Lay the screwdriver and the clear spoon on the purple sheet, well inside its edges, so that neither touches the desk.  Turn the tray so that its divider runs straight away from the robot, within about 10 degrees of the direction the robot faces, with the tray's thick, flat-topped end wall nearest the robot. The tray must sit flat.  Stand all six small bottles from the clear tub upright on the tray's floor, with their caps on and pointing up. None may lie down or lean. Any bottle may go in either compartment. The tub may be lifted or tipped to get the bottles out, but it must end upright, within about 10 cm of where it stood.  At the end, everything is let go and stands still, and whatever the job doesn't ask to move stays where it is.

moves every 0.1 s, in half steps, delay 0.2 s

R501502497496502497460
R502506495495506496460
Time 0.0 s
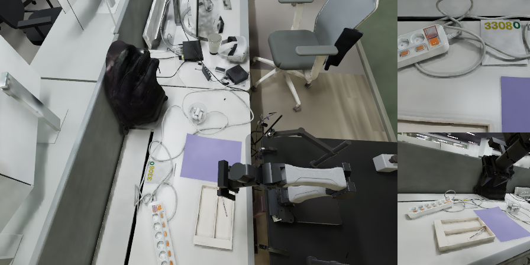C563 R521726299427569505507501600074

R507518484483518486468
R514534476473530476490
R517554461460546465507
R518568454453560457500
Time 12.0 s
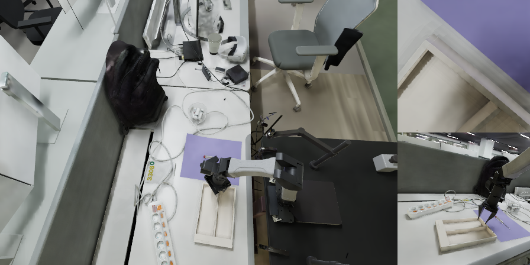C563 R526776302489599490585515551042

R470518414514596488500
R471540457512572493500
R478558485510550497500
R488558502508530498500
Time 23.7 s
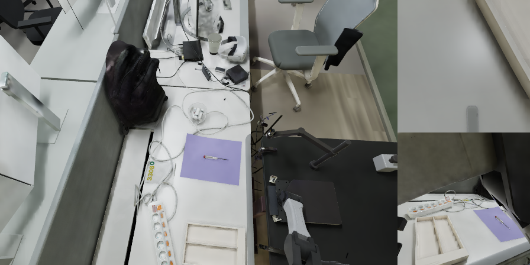C563 R549786197450582528552502586033

R505520522510496497500
R504518520507496496500
R506516519507496496500
R507516521507498496500
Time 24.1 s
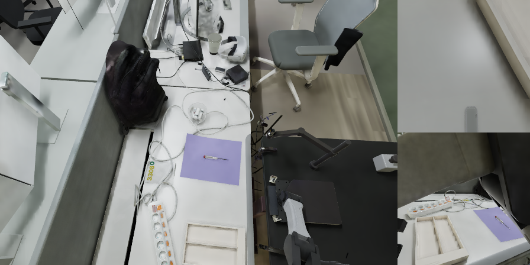C563 R549787197450582528551501586033

R505510518507498496500
R503506510
R501502506
R501502506
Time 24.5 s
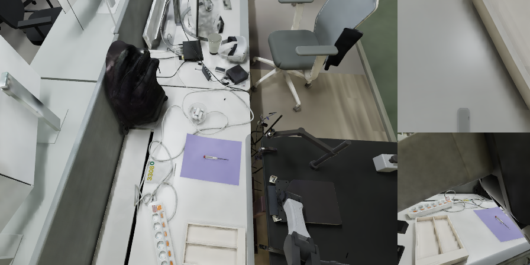C563 R549789199451582530550499586033

R500502504502500499467
R501502506502500499467
R500502504502500499482
R502502503502500499491
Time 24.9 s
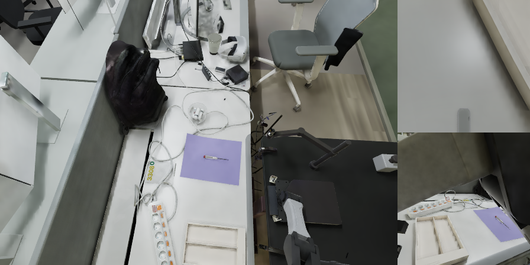C563 R549789199451582530550498587013

R502502503502500499491
R501502502500500500491
hold
R502502503
R502502503
R502502503
R502502503
R502502503
R502502503
R502502503
R503496505
R505490504
R508466510
R510442510
R509410525498500497491
R503380521490500499491
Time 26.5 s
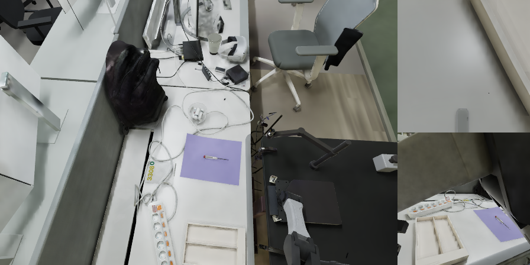C563 R549789200451582531550498587009

R491370551482502492491
R484380582480502484491
R478412629481500474491
R474436652483498469491
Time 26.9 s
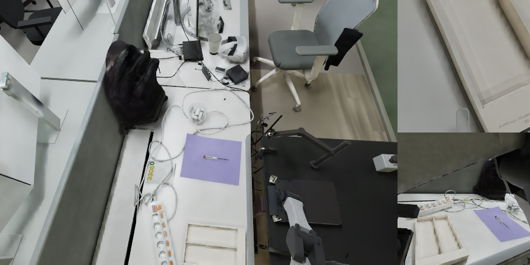C563 R551778212456582536551490586009

R480450666482490467491
R482454666476484470491
R483458663472478474491
R481460664470472480491
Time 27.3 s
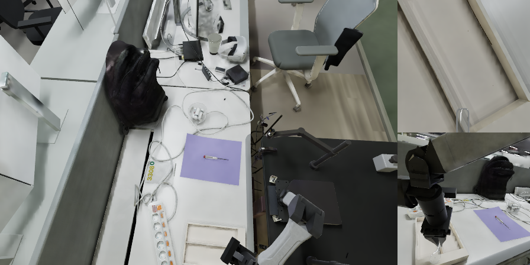C563 R545771241472590533554486583009

R479466665471468489491
R478470666470464496491
R475476665473458506491
R472480664476456511491
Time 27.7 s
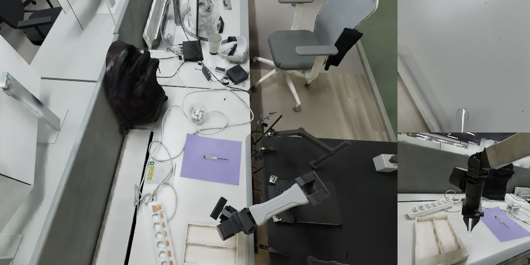C563 R541768273483596520553492584009

R471486665481452520491
R466488665485452527491
R464496666493452529491
R460504666499452530491
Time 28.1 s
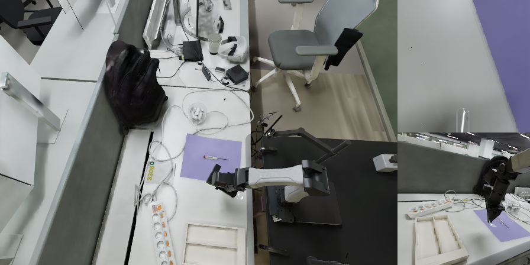C563 R537768305478597508547503588009

R445502673507454537491
R432492682515456544491
R430490679524460544491
R434498669527462540491
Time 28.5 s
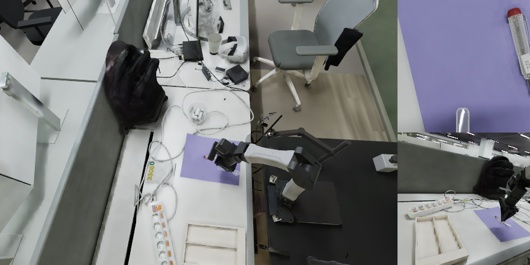C563 R537773331469595502536510593009

R444512630525468532491
R451524598521474525491
R461528554514480517491
R465528531510486513491
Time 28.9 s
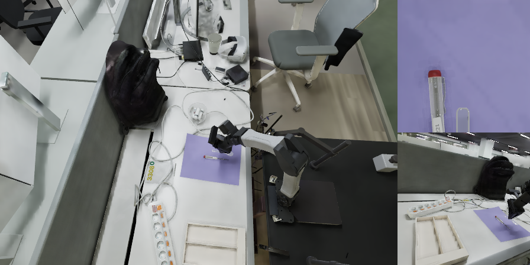C563 R530780360451587506521505598009

R469516517507492512491
R478512510503496510491
R486508503501496506491
R490506499
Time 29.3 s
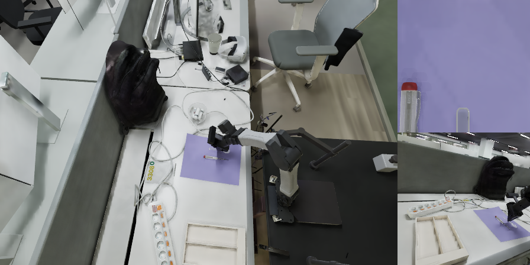C563 R527787365446584508515501599009

R489500501
R489494501
R488492502
R488492502
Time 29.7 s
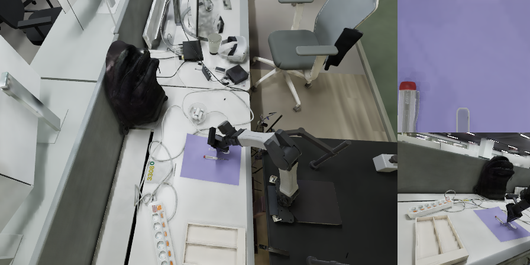C563 R527788365446584507515501599009

R488492502
R490492503
R490494503
R493494504
R493494504
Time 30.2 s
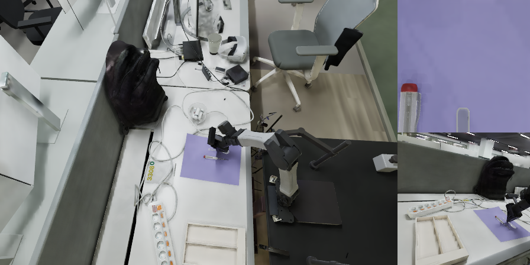C563 R527788365445583507514502599009

R495494503
R494494506
R496494505
R496494505
R495494503
R496496505
R496496505
R496494505
R497496502
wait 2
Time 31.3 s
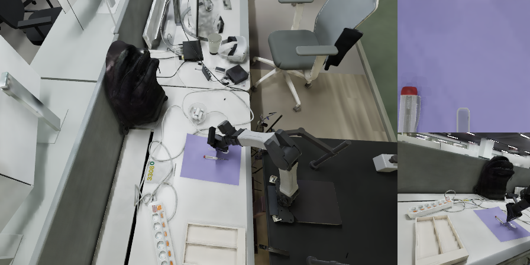C563 R526788365444583507514501599009

R500500500500500500516
R498500501500500500516
R498500501500500500515
hold
hold
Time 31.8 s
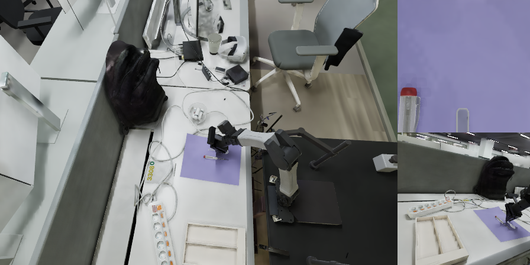C563 R526788365444583507514501599026

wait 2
R502496499
R503492498
R506474499
R510454497
R503424510502512499500
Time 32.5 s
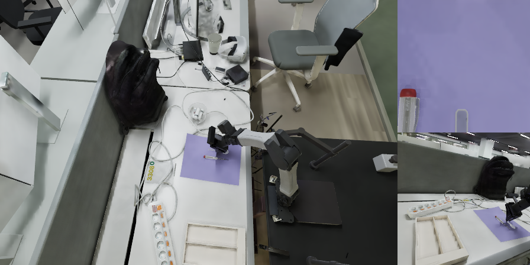C563 R526787366444583507514501599024

R493392524504522500500
R472372552509548500500
R457368567512572498500
R452386575511594496500
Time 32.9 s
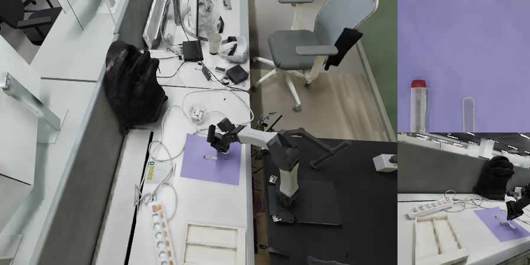C563 R527781365449586505519506598024

R450408571509608495500
R453446572507618501500
R462482572508622502500
R474504560507612505500
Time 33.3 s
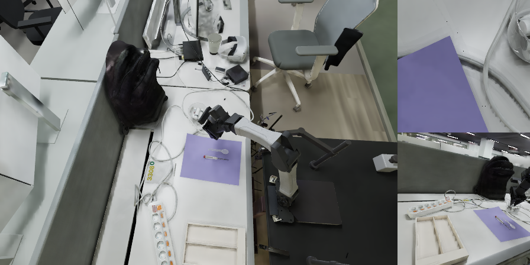C563 R518762376454585526550500587024

R477504554512600509500
R487500539512574509500
R495496528509554509500
R502496515506534503500
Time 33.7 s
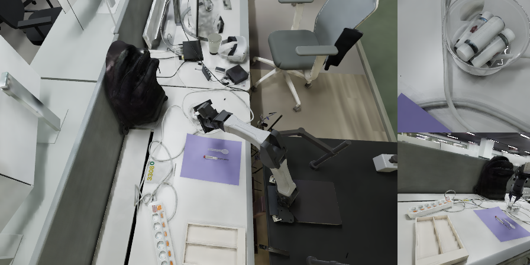C563 R510761387475582551588498547024

R504500507503520501500
R503504501502512499500
R503506496500508500500
R503506496
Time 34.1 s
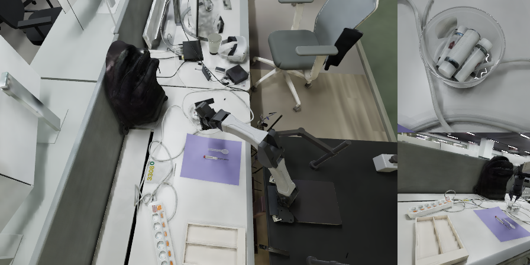C563 R510759390481580557595499532024

R503506496
R503506496
R502506495
R503506496
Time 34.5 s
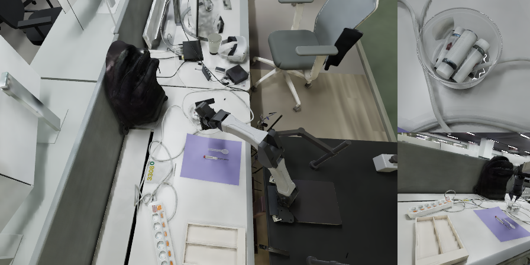C563 R510759391482580558595500530024

R503508496
R503506498
R503506498
R503506498
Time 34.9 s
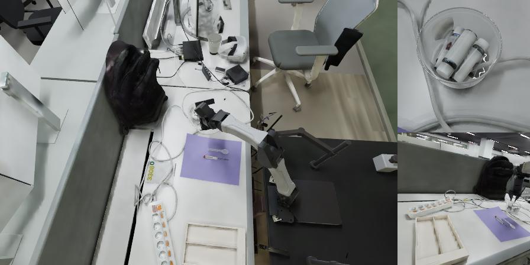C563 R510759390483579558596500529024

R503506498
R502506499
R503506498
R503506498
R502504499
R502504499
R502504499
hold
R502504499
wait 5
R499500507502496499500
R499502514503494501500
R493504545508484507500
R485506572513474511500
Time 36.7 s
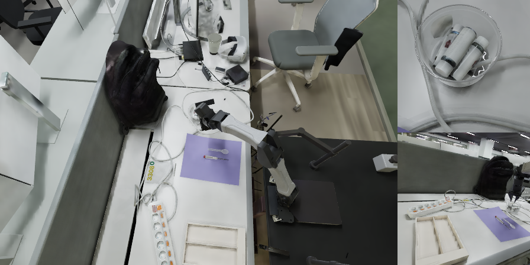C563 R510760390483580558596499529024

R491512599513464511500
R500518615515460510500
R492512621517454514500
R478490622521450518500
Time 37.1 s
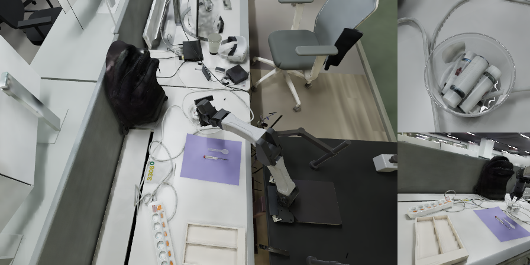C563 R507763401472574561592503539024

R465470622526448522500
R461462623528446526500
R465468609526450522500
R473476595524454519500
